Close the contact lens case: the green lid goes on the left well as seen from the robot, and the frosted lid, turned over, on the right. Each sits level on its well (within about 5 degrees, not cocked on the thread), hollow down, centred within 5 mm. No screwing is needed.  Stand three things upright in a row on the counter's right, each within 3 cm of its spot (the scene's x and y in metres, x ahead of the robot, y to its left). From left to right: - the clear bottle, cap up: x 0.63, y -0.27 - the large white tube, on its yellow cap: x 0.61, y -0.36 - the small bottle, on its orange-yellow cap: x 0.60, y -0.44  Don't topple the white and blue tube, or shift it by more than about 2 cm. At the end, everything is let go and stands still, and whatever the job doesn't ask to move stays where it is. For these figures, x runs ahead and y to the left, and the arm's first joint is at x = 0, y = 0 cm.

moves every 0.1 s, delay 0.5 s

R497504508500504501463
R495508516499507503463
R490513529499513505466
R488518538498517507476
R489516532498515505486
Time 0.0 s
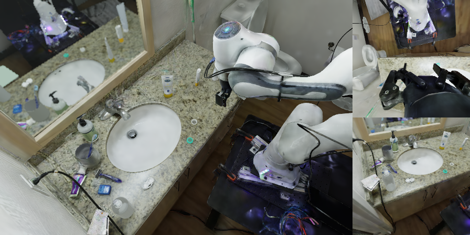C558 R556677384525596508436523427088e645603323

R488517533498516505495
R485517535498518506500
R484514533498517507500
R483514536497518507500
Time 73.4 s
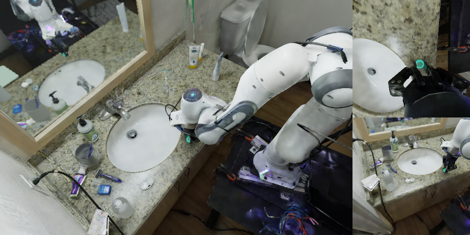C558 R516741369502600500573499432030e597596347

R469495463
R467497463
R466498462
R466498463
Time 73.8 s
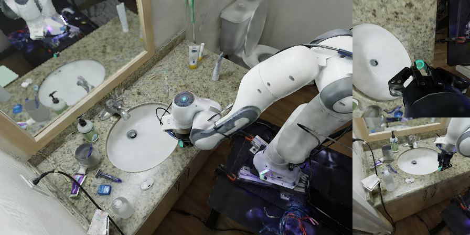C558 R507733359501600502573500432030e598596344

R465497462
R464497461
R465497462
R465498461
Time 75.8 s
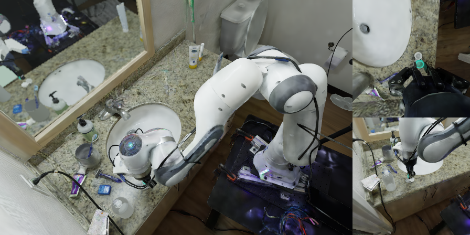C558 R468732315501600500572500431030e567609350

R497512495
R497509495
R496507494
R496505494
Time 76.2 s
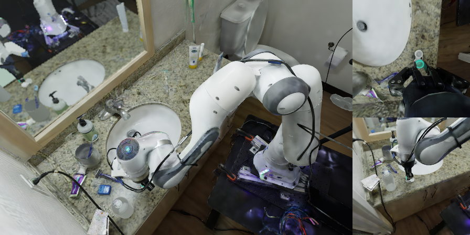C558 R466734313501600500572499431030e564612350

R496504494
R496504495
R496504495
R497504495
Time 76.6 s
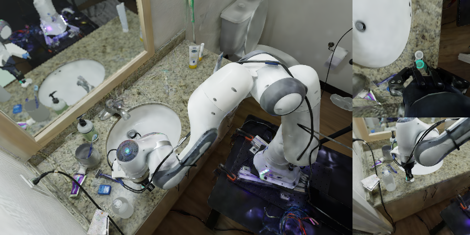C558 R466737313502600500572499431030e563613350

R498503496
R499502498
hold
hold
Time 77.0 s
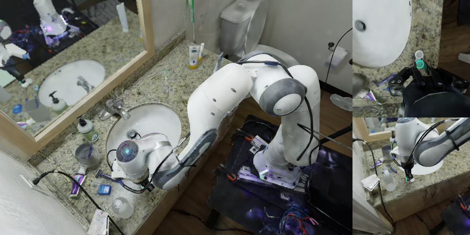C558 R466737313502600500572499431030e562613350

hold
hold
hold
R501500499
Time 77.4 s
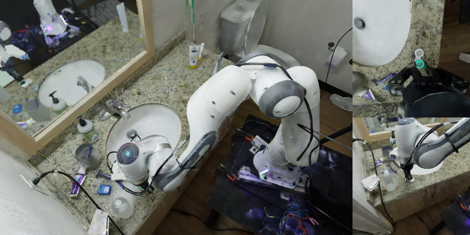C558 R465738312501600500573500431030e562613349

R501502499
R500503498
R500505498
R500505498
R500504498
R500502499
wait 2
R499503500
R499505501
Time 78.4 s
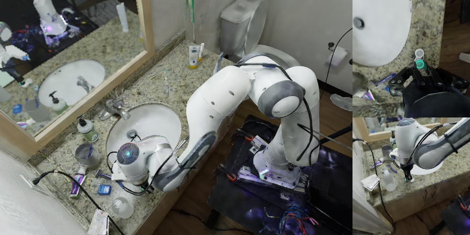C558 R465739312501600500573500431030e561614349

R499505501
R500503501
hold
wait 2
R499502501
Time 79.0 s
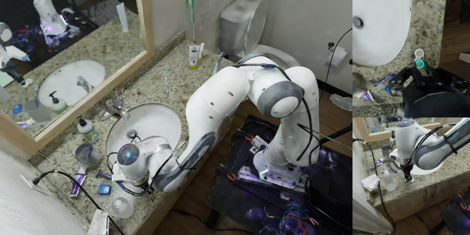C558 R465740311501600500573499431030e561614349

R500504500
R500505500
R500506500
R500505500
R500504500
R500504501
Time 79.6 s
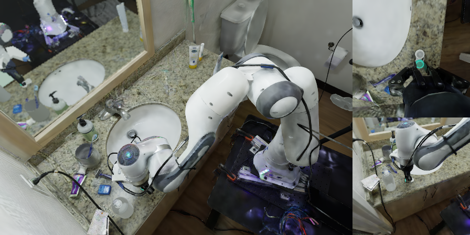C558 R465740311501600500573500431030e561614349

R500504501
R500504501
R501504500
R501504500
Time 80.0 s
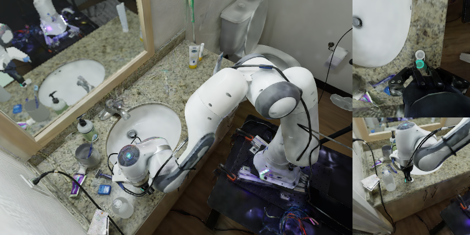C558 R465741311500600500573500431030e560615349

R501504500
R501503500
R501503500
R501503500499501500522
R501503500499501500522
R501503500499500500522
R501502500500500500515
R501499500500500500506
R500496500
R500495501
R500495501
